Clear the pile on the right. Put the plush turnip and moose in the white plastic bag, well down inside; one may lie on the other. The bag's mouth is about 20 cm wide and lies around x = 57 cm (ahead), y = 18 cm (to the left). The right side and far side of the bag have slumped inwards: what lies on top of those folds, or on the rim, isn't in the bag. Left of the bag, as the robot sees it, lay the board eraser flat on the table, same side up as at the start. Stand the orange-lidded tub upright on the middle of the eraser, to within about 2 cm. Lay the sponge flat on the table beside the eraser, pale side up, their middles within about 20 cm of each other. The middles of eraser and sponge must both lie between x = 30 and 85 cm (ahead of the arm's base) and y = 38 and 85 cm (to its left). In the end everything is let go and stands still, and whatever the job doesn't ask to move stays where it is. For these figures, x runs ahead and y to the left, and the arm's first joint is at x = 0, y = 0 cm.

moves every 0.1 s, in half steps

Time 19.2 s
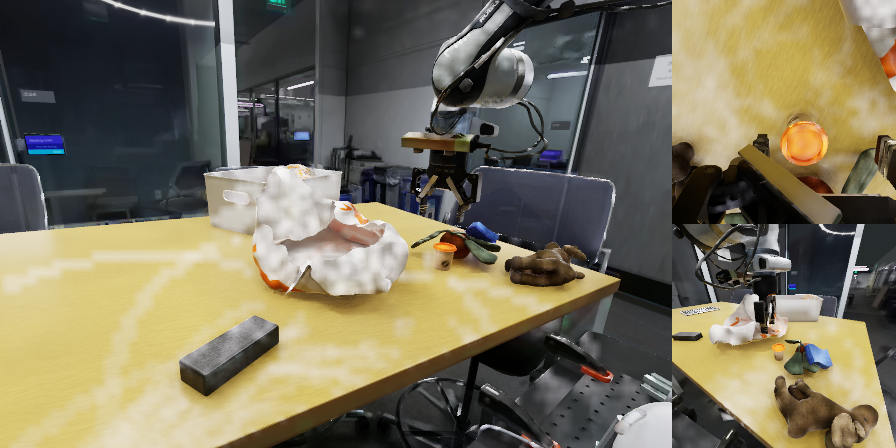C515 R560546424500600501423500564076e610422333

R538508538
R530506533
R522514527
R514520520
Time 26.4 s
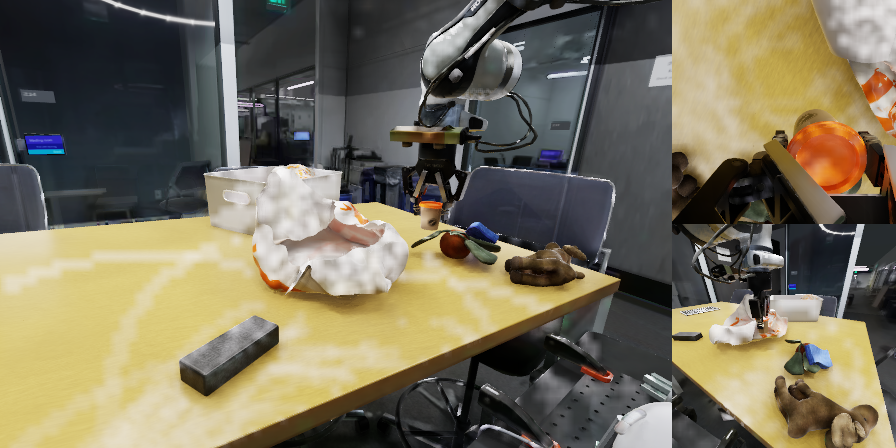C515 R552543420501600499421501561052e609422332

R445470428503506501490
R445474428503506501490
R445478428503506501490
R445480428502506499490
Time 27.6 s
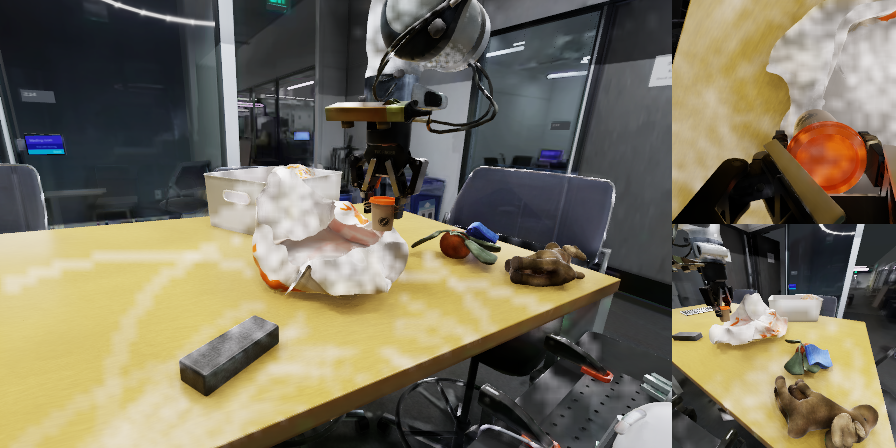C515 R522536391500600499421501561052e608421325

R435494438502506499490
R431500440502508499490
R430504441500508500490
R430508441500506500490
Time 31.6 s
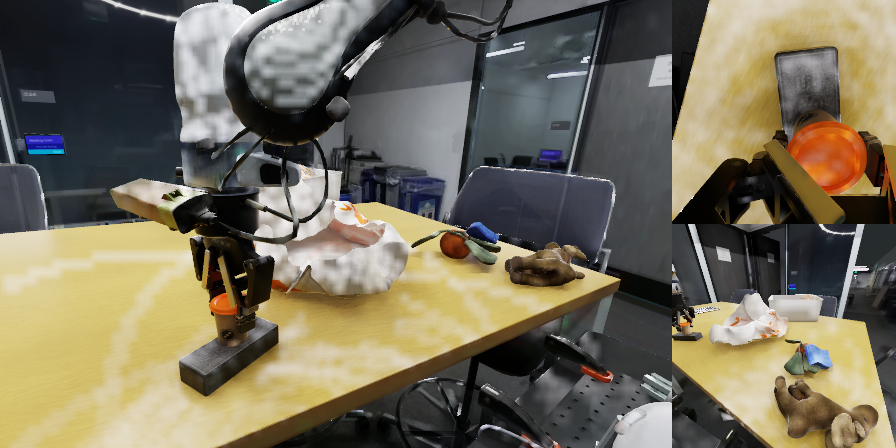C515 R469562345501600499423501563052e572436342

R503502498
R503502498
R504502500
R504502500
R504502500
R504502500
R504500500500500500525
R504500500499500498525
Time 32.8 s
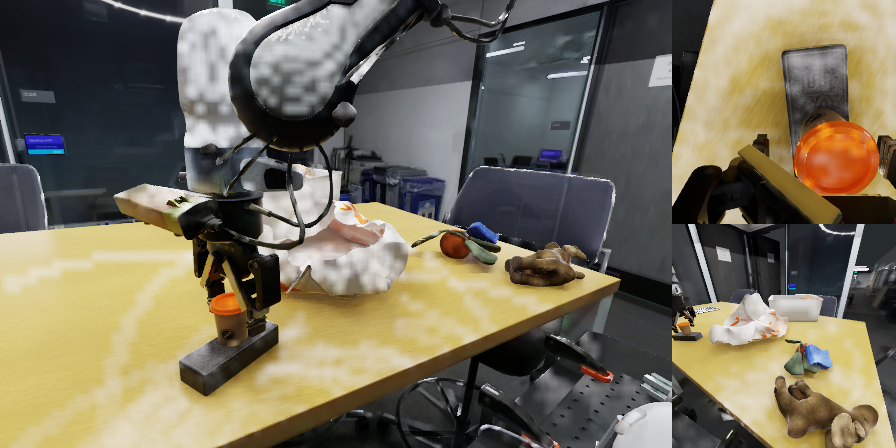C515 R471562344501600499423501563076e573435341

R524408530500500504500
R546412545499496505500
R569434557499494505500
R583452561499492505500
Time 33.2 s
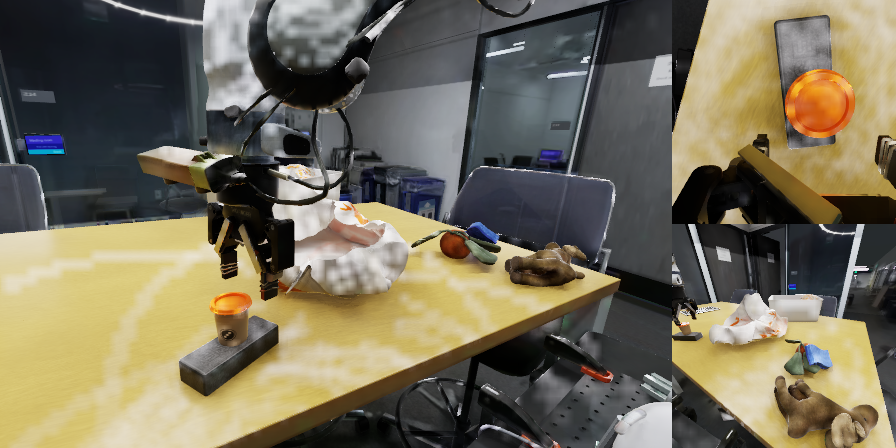C515 R475553351498600499422499563076e580431339

R583464561497492506500
R581468557498492508500
R578468557499492510500
R576466556499492510500
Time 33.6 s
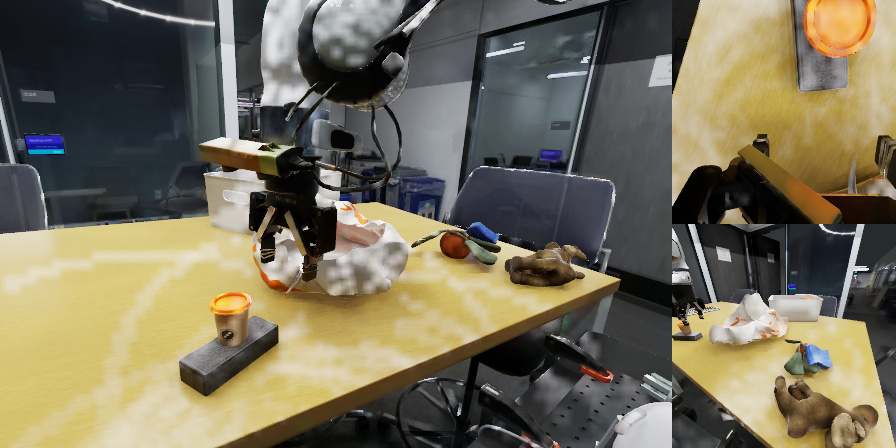C515 R486551361495600499421497561076e589426335

R576466556499492510500
R574464557500492512500
R571466556500492512500
R571468556500492512500
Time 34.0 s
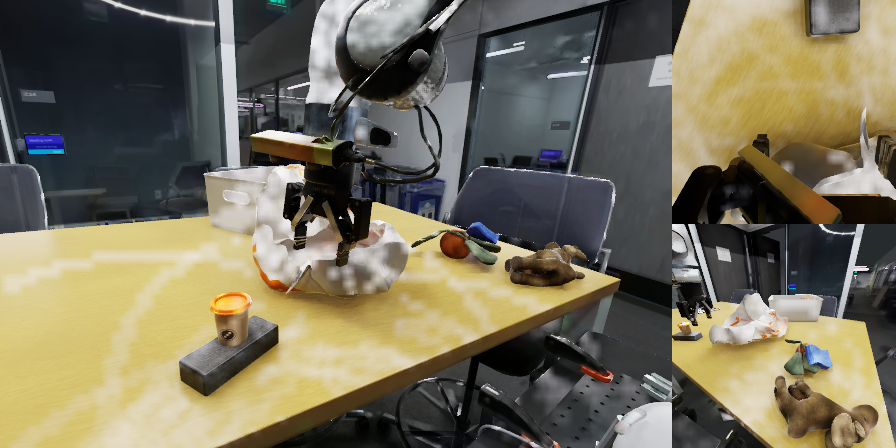C515 R497549370491600498420494560076e597424331

R571470556499492510500
R570470554499492510500
R568472555499492510500
R566472555500492512500
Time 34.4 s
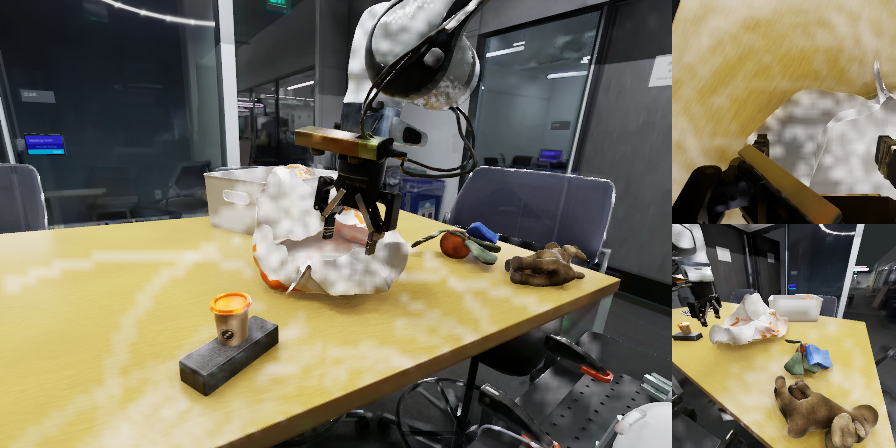C515 R508548380487599498419491558076e603422328

R566474555500492512500
R566474555500490512500
R566474555501490513500
R564476556501490513500
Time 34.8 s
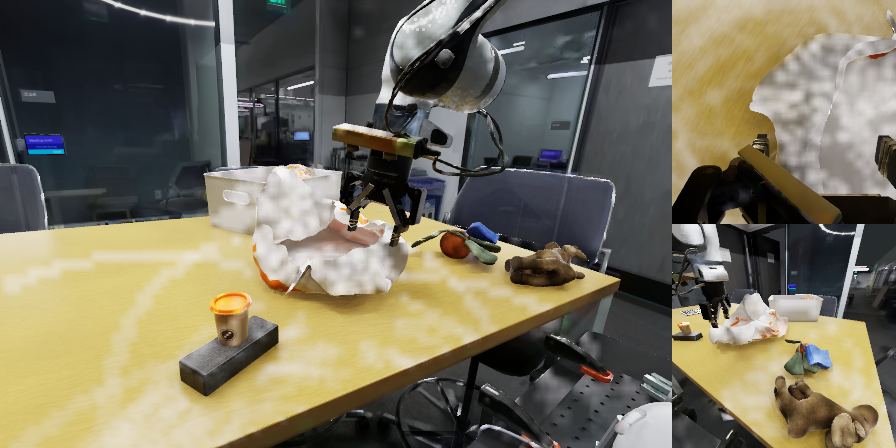C515 R519547389483598497418487556076e607422326

R564476556499490514500
R562478557499490514500
R560478558501490513500
R560480558500490512500
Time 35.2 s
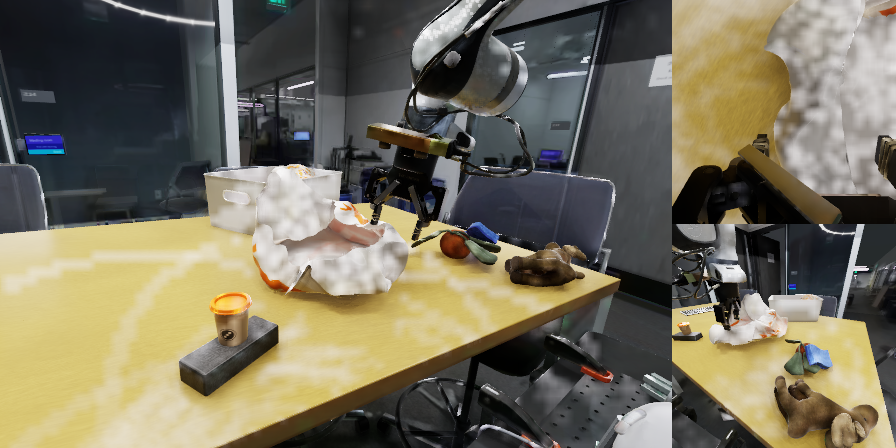C515 R530547398478597497418483554076e611421326

R559480559500490512500
R559480559500490512500
R559480559498490513500
R559480556498490513500
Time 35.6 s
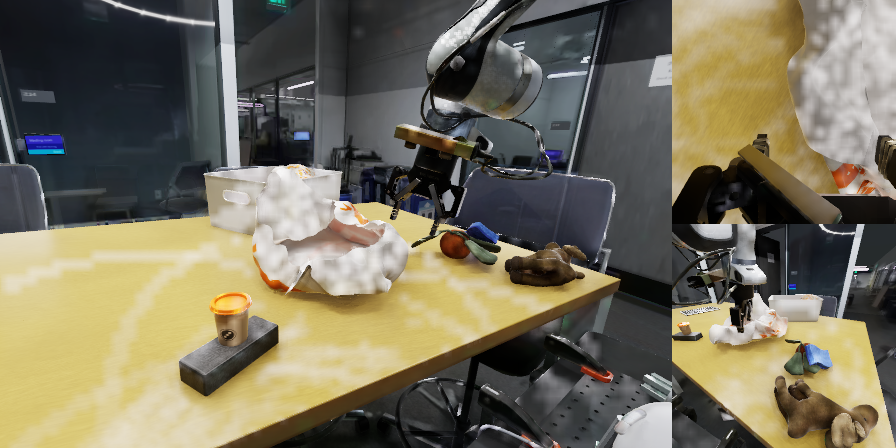C515 R541547408474597497417479552076e613421327

R559480556498490513505
R558480554496490514505
R555480556495490512500
R554480559495488512500
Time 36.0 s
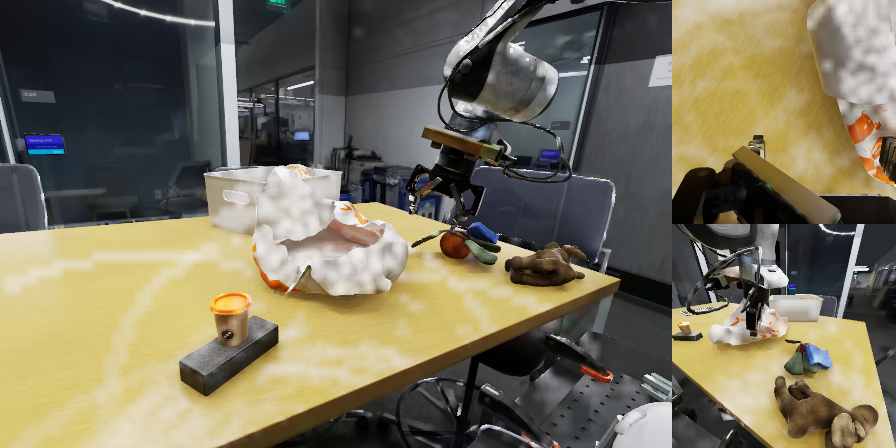C515 R552547416470595497417475551081e615421328

R551478565495488512500
R551480570495488512500
R551484572495488512500
R552486574496488514500
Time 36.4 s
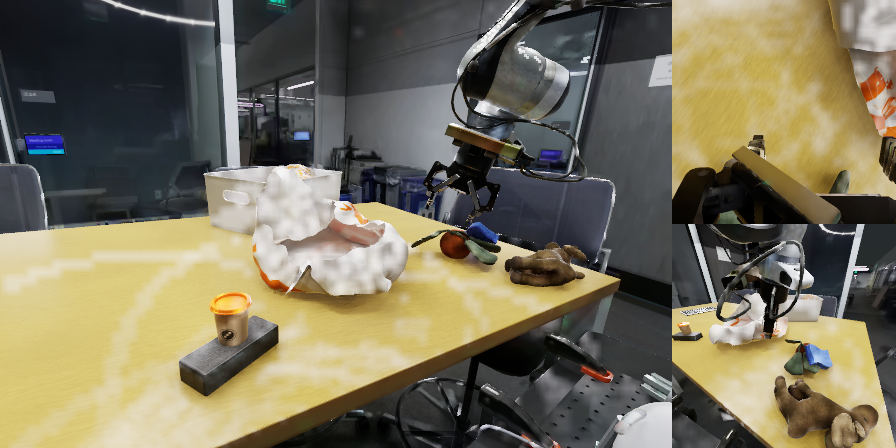C515 R563546424466594496417472549081e616422331

R550488575496488514500
R551488577496488514500
R552488579495488515500
R552488579496488516500
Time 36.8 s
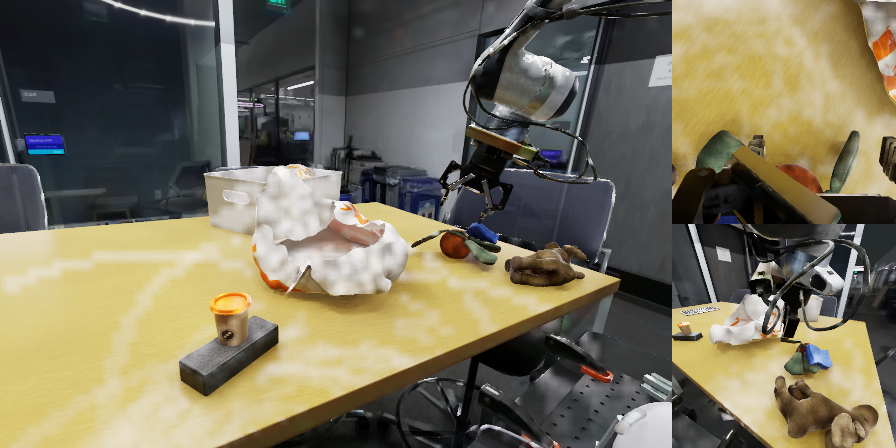C515 R573546433462592495418468547081e615422337

R551490581496488514500
R552492583498488513500
R551494581497488511500
R551496581498488513500
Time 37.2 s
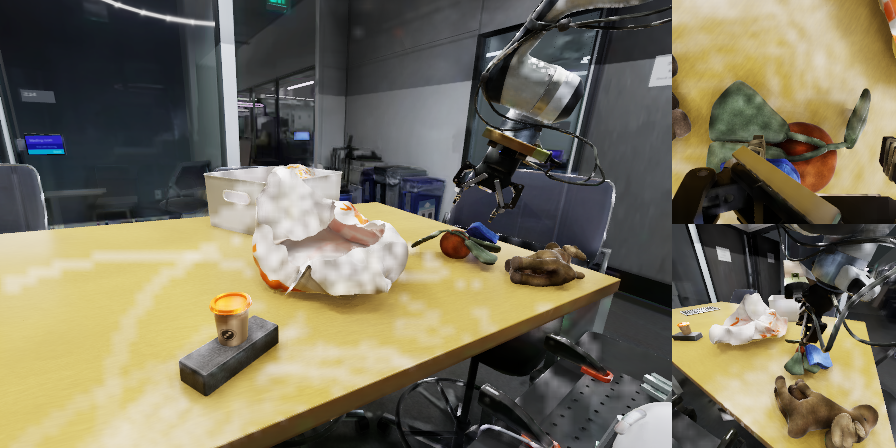C515 R584547442458591493418465545081e613424345

R552498583498488513500
R552500583496488514500
R533498566497490511500
R528498562498490513500
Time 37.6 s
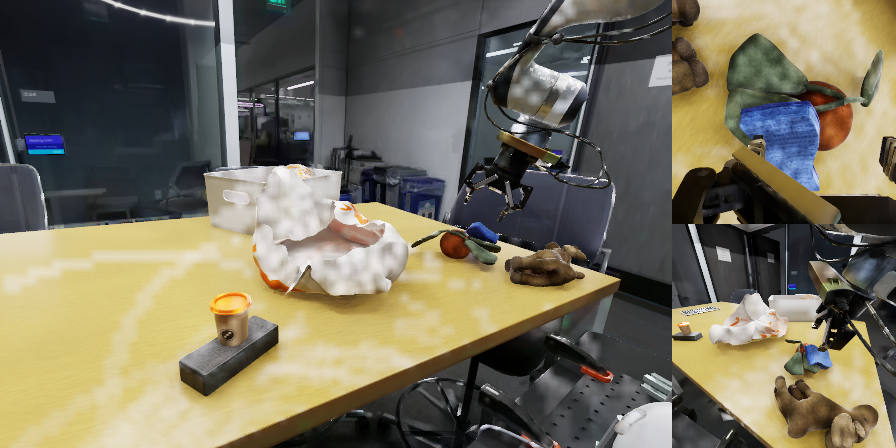C515 R593548450456589492418463544081e612427353

R522498559500490512500
R520496555500488512500
R515494547500490512500
R506500538499490510500
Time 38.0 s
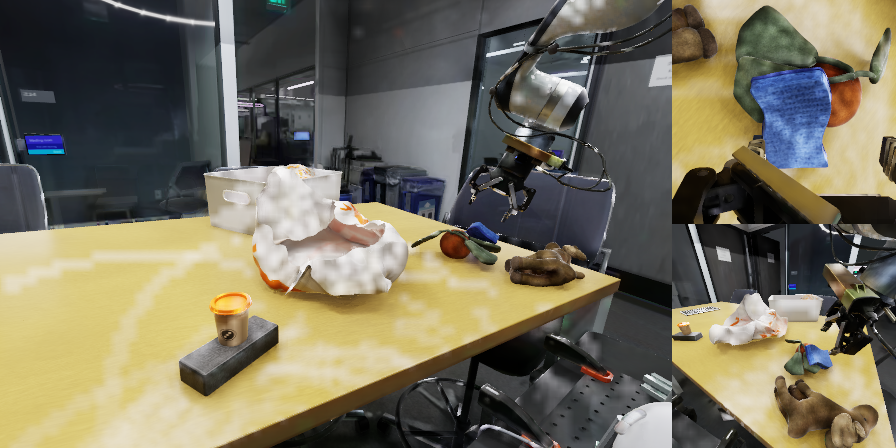C515 R598550455454588491418462543081e611430359

R497506532499492510500
R493510527500492509500
R491510524500492509500
R492508523500492509500
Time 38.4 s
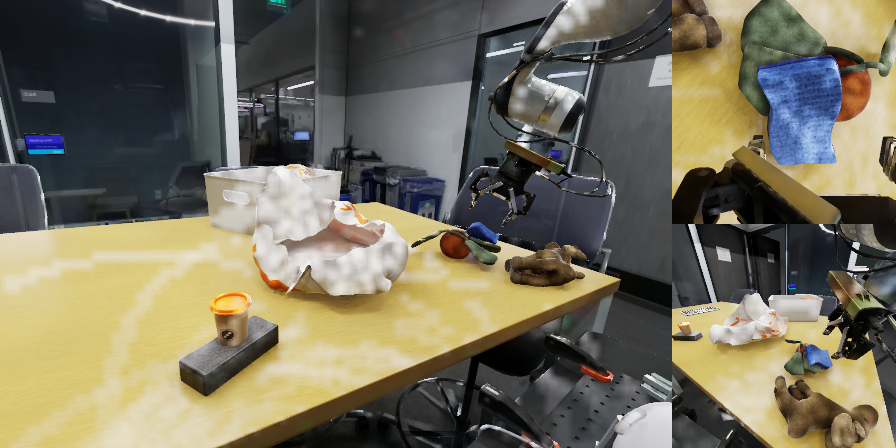C515 R599553457453588490418461543081e610432363

R493506525500494509500
R493504525502494508500
R492502523502494508500
R491496524502494508500
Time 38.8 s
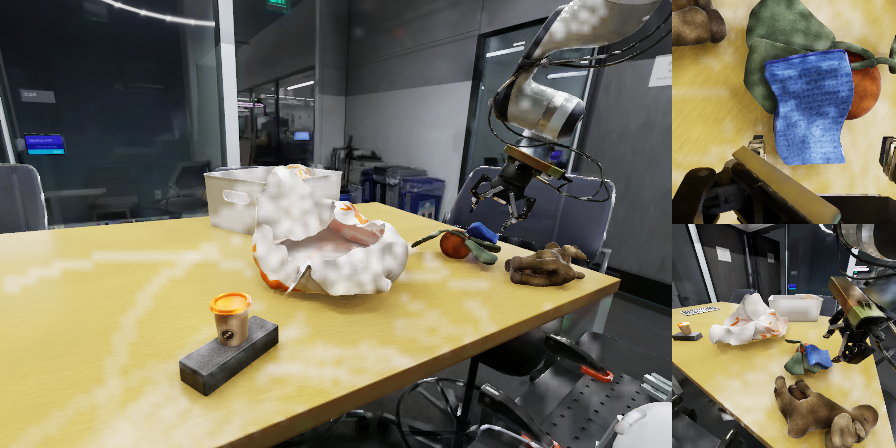C515 R600555457453588489418461543081e610433364

R488492523502494508500
R488488523502494508500
R487488521502494508500
R487488521502494508500
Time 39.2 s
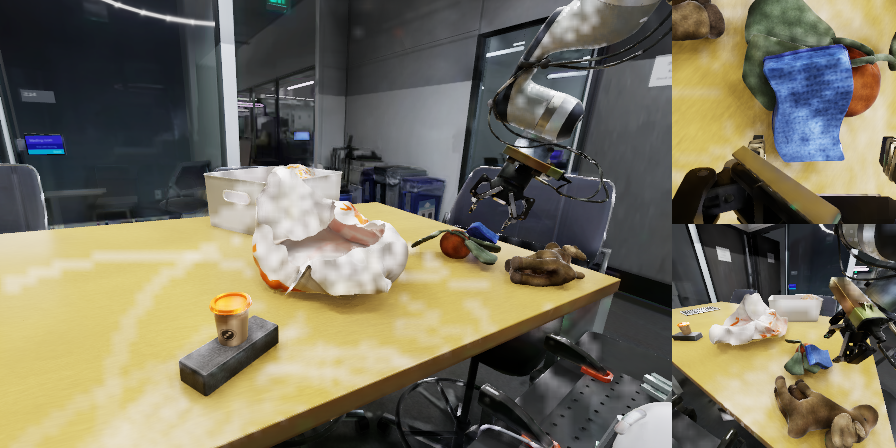C515 R600555458452587490418460542081e610433365

R488490516501494506500
R493494511
R494498506
R497500502
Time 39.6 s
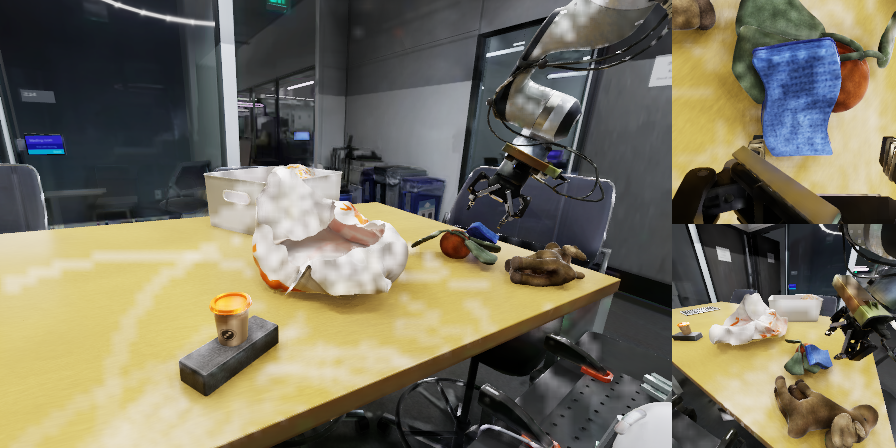C515 R598554460451586489418458540081e610434367

hold
hold
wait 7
R500520496502502503500
R500544496503502505500
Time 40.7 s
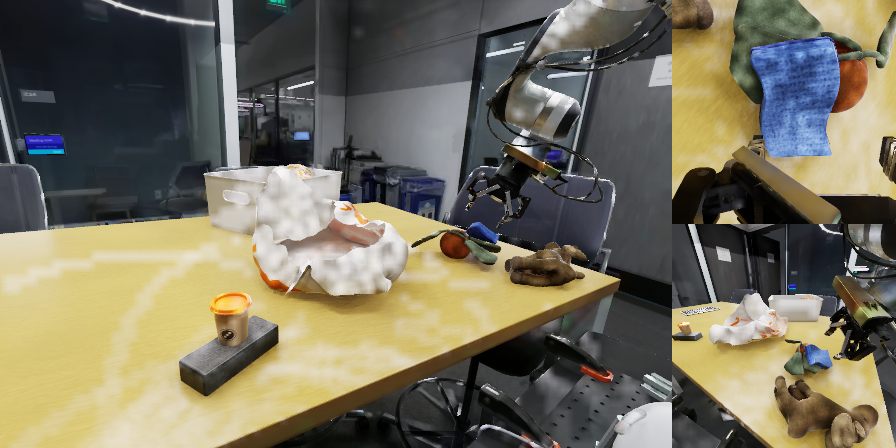C515 R598555460450586489419457540081e610435368

R499562494503502505500
R498576497
R493574499
R488564502
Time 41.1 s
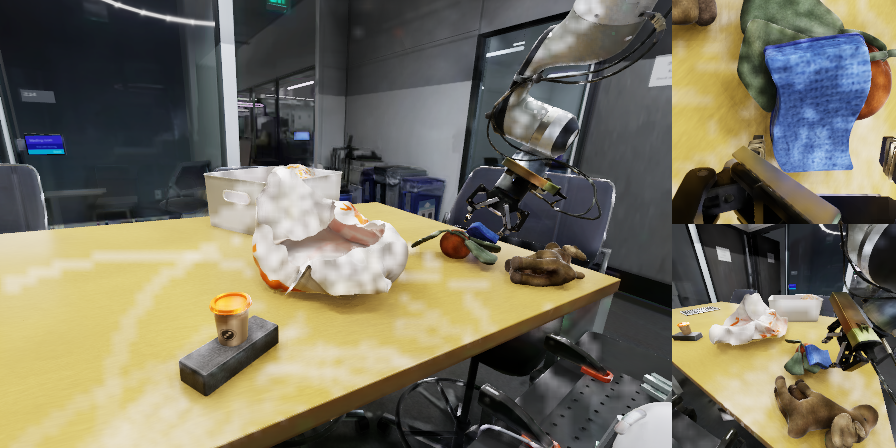C515 R597563459447584489420455540081e609437371

R483556503
R482548501
R489536501
R497524502
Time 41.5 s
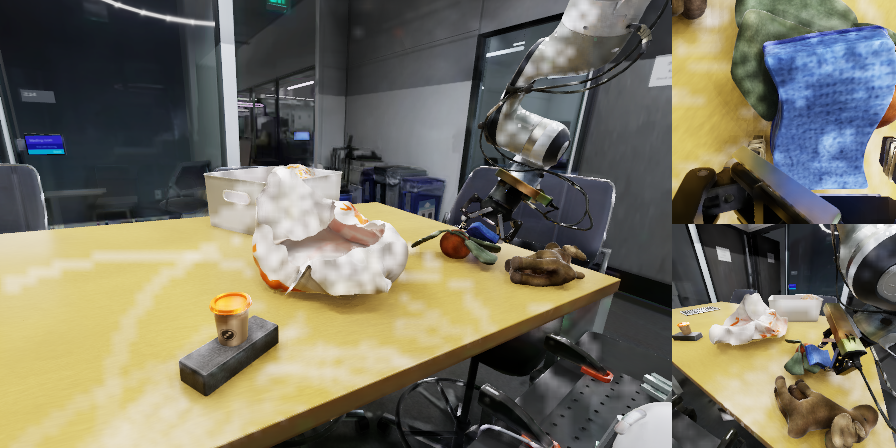C515 R594569458447584489420455540081e608439373

R502516503504500495460
R504510502504500495460
R504510502504502495460
R503508501502502496460
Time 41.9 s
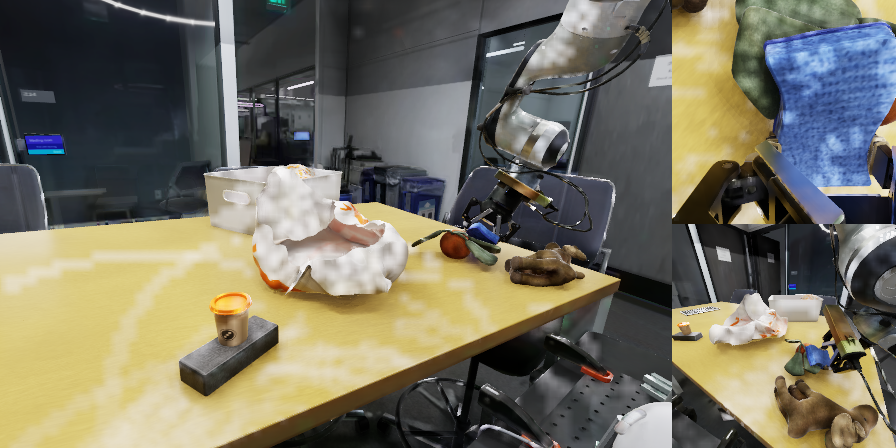C515 R594570459448585490420455540060e608440374

R499506498502500499460
R499504498502500499460
R499502498502500499460
hold
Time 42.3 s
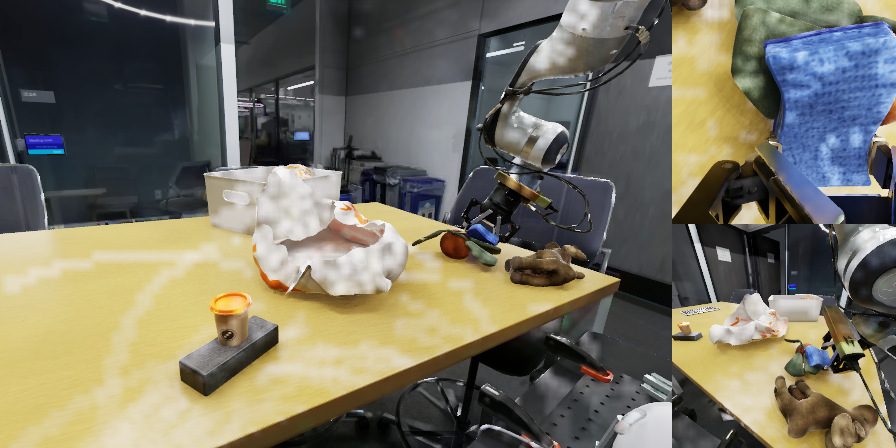C515 R594570459448585491420455540060e608440374

hold
hold
hold
R503486498
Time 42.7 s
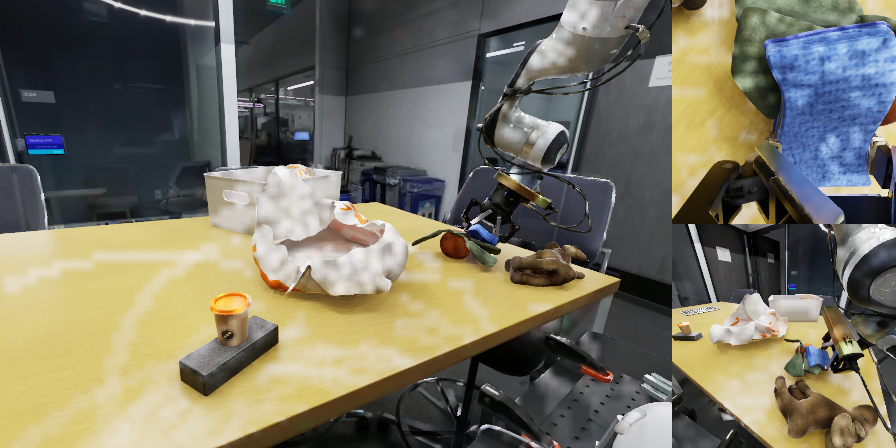C515 R594570459448585491420455540060e608439373

R507472501
R506444499
R506416499
R504386495
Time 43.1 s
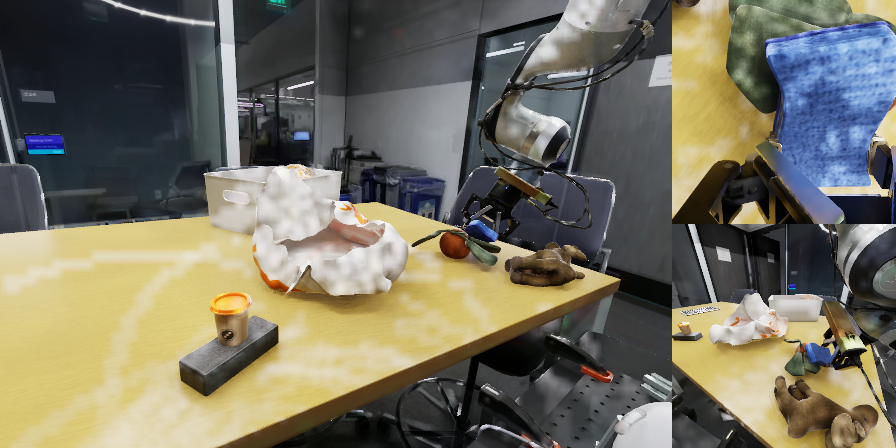C515 R594566461448585493420454539060e608438371

R505364488
R504390484493500499490
R506424483491500500490
R510460481490500499490
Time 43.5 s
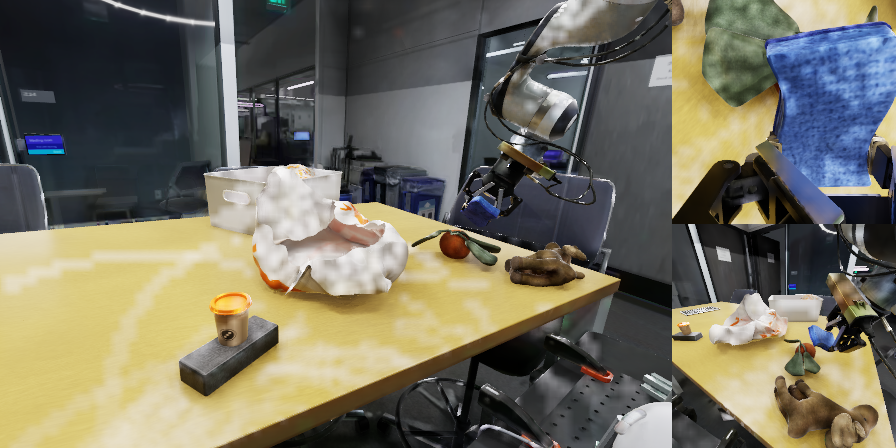C515 R593552461447585495420453538060e610433365

R511484480489500497490
R511492480489500497490
R511488482490500499490
R507486489493500499490
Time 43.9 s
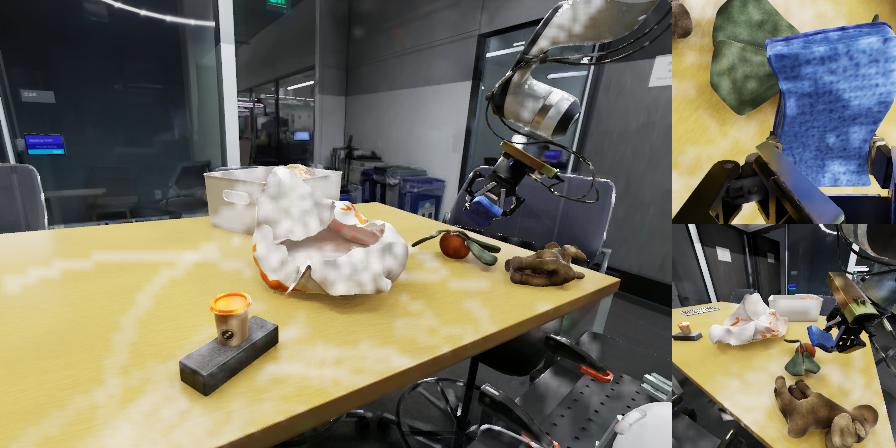C515 R594552459448585492420455539060e610433364

R504486495
R503486501
R500490504
R500496504
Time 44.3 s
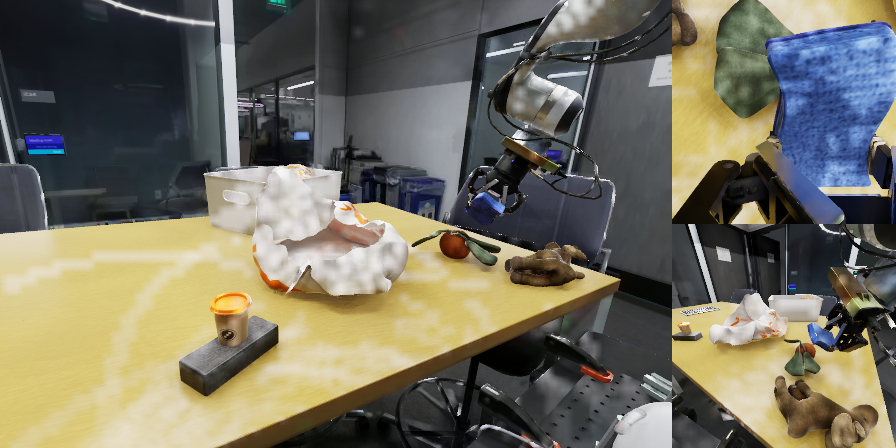C515 R595550459448585491420455540060e611432363

hold
R499504503
R501504502
R501504502
R501504502
R501504502
R501504502
R501504502
R501504502
R474498487502498496490
R450492473503498494490
R429486460506498490490
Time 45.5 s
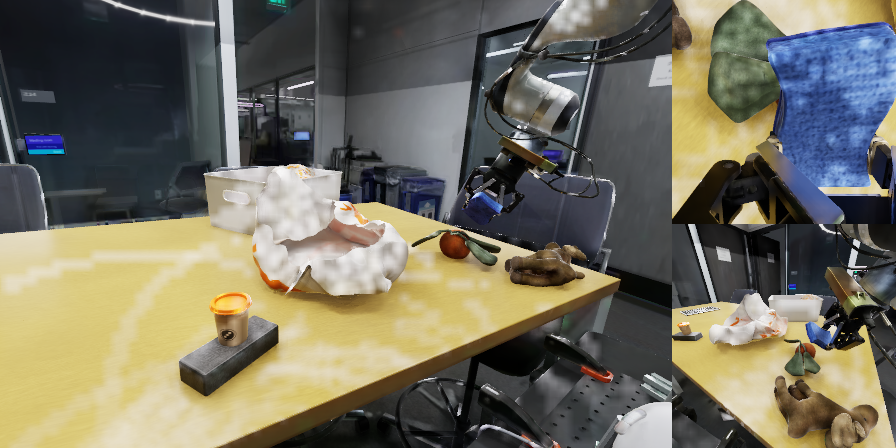C515 R592550458449585489419456539059e610432362

R416478449507500489490
R412472442510500490490
R416468437511500491490
R420468437513502490490
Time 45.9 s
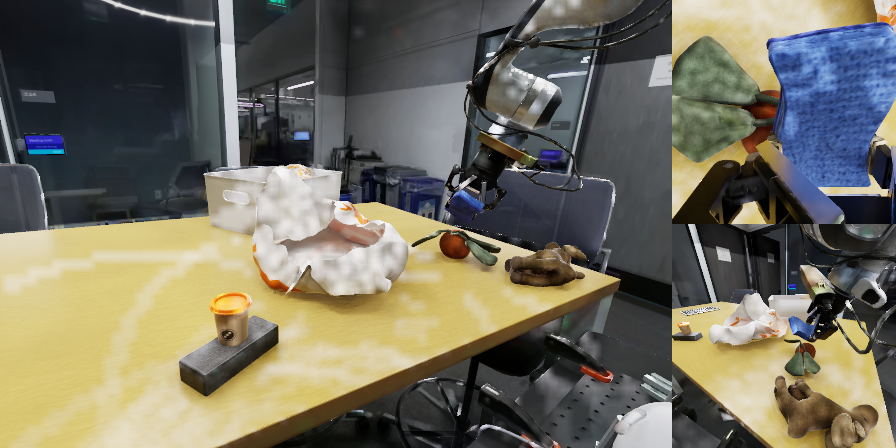C515 R578548452454588490416460536059e608428355

R425470437513502490490
R425472437513502490490
R425474437511502491490
R423476438511502491490
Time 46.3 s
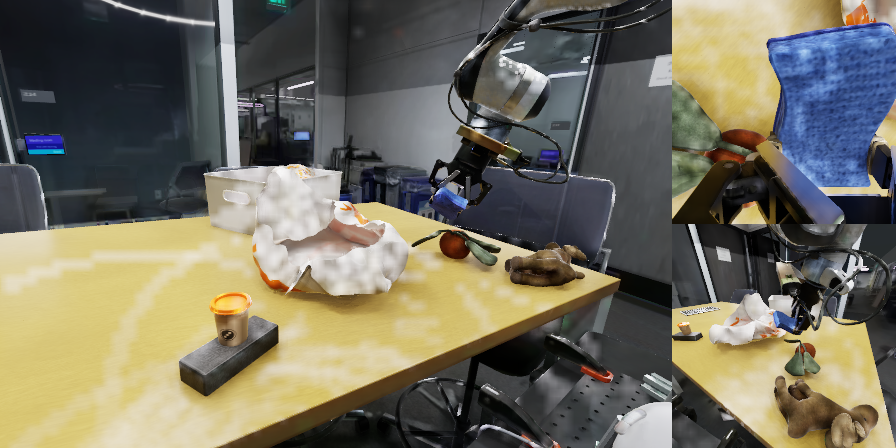C515 R566545444458591493414463534059e609425347

R424476440511502491490
R424478440511502491490
R425480441511502491490
R425482441512502493490
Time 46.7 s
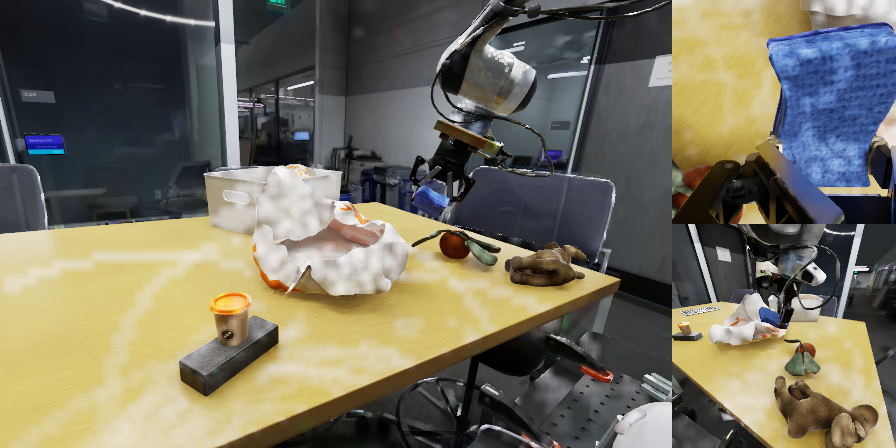C515 R553543437463593495412466533059e609424341

R426482443512502493490
R426484443511500491490
R426484443513500490490
R427486445513500490490
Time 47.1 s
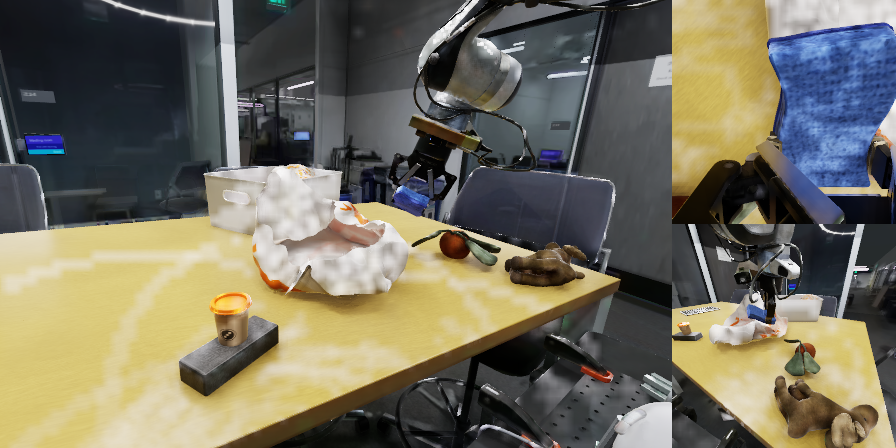C515 R540541429468595498410470530059e608423337

R425488446513500490490
R425490446511500491490
R425492446512500493490
R425492449512500493490
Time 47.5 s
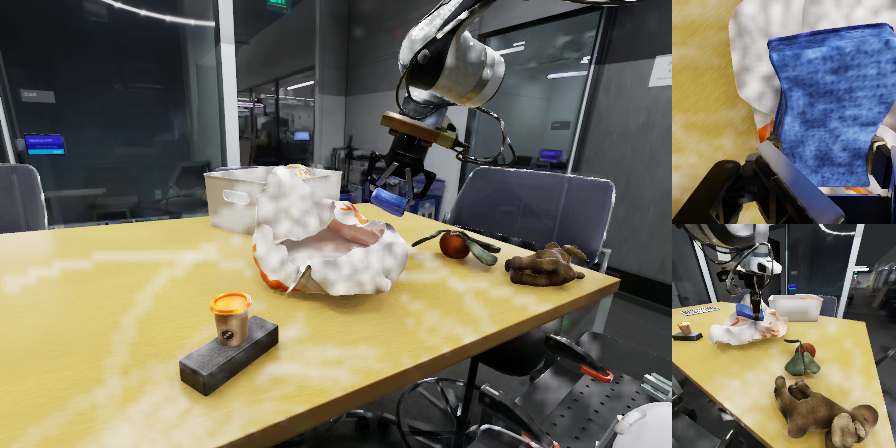C515 R528540422473596501408474528059e606423335

R425494449512500493490
R423494450512500493490
R419496452510500494490
R415496456510500494490
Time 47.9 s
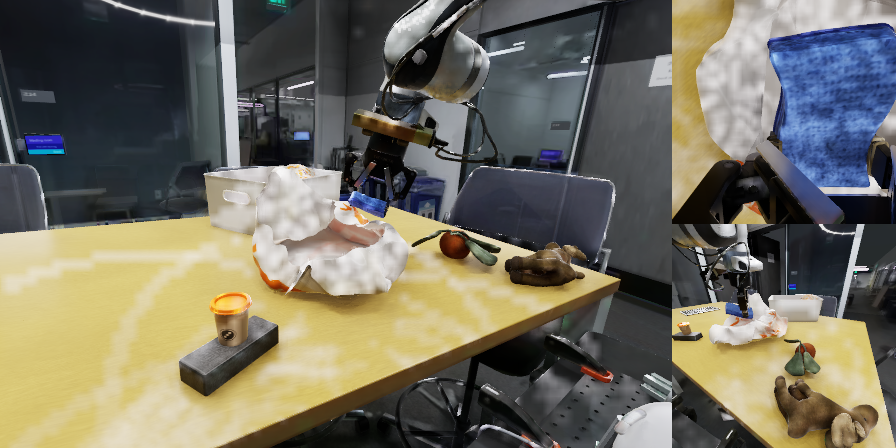C515 R517540413479598505406478526059e604423334

R412498458510500494490
R408502460510500494490
R407504461508500493490
R406504459508500493490
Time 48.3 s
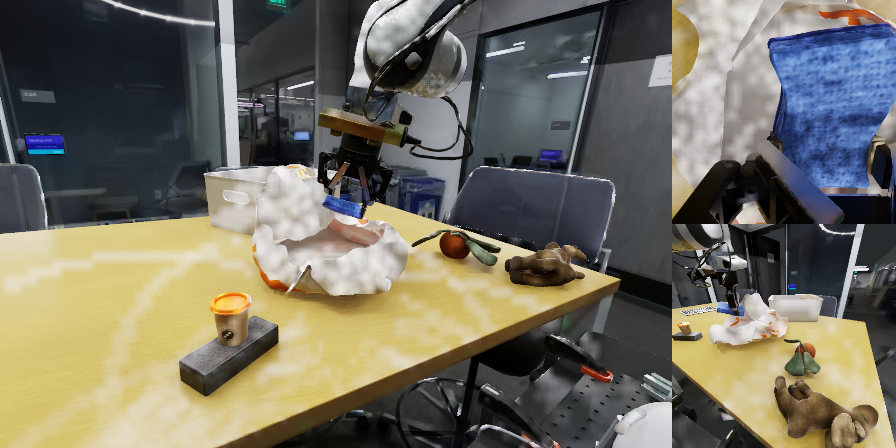C515 R505539406483598510405481524059e600423335

R406504459506500494490
R406504457505498493490
R407502454504498491490
R407502454504498491490
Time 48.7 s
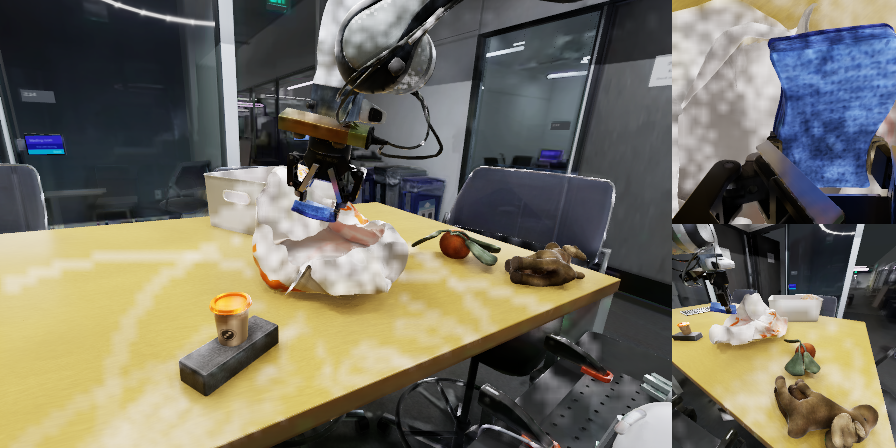C515 R493539400487598513404484523059e594425337

R407502454504498491490
R407506454506498490490
R406510452506498487490
R404518453506498487490
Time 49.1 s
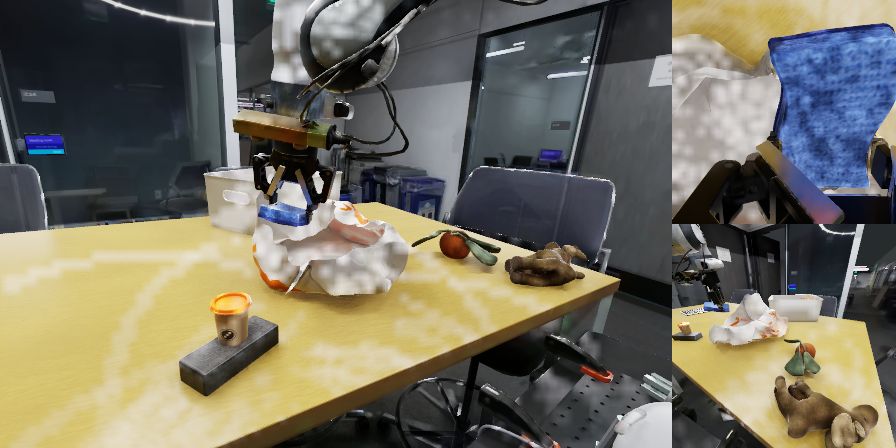C515 R481540393492598517403488521059e586428340

R404526453505498488490
R405536455504498491490
R408542456504498491490
R413550457504498491490
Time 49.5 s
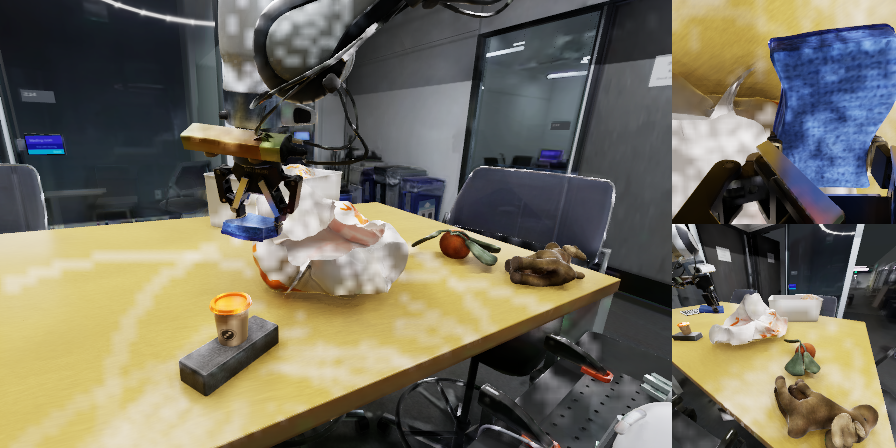C515 R469544386497598520402493520059e576434342

R416556458504500491490
R419562459504500491490
R421568462504498491490
R424570463504498491490
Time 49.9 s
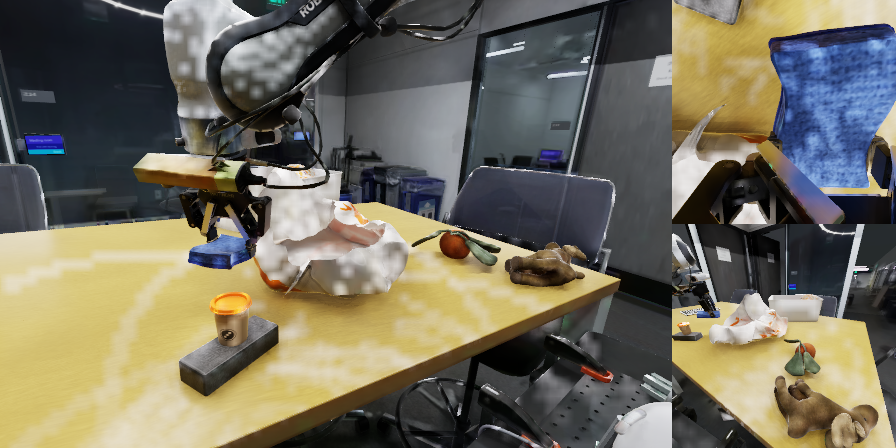C515 R459553380502597523402497519059e565442344

R425572465506498490490
R429572469506498490490
R437570474505498493490
R449558479504498495490
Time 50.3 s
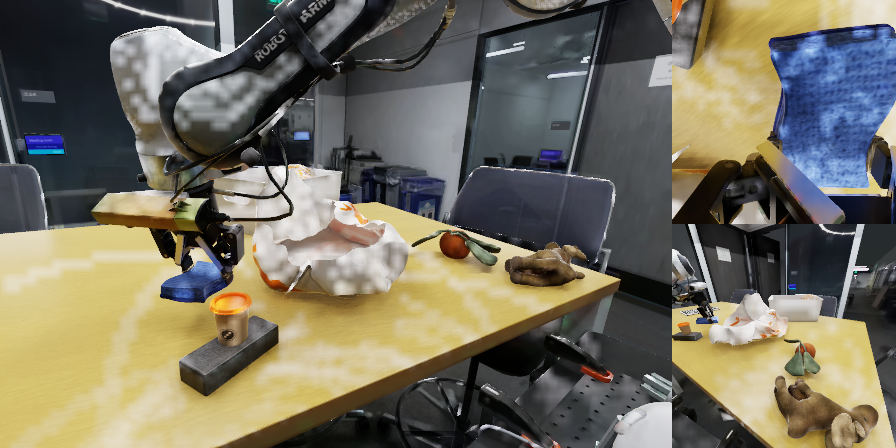C515 R451563376506597525402501518059e555451344

R463550487
R474542492
R483536494
R487532494
